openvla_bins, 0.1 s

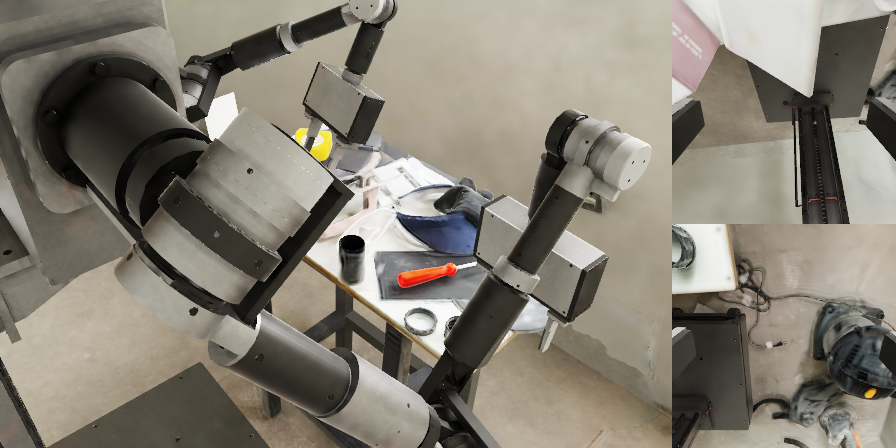R 245 133 845, 0 78 62, 61 49 -62, 82. L -35 -111 1138, -38 84 39, 53 54 -66, 72. Camera 795, 0 -78 -62

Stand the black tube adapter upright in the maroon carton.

128 128 128 128 128 128 255 141 140 118 132 127 119 222
